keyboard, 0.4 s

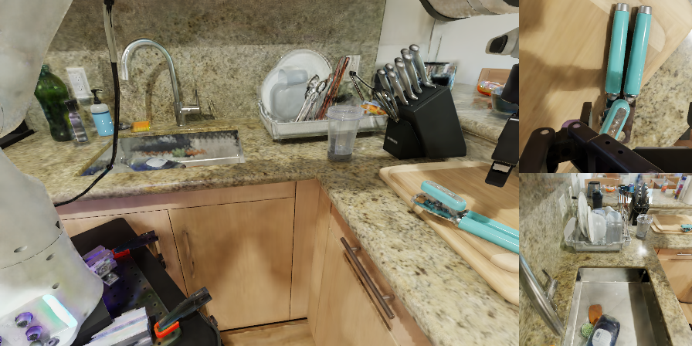R 378 203 359, 0 100 0, -76 0 -66, 89. Camera 348, -1 47 89, 100 3 0

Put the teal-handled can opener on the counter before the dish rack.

> d1 f22 w2 e2
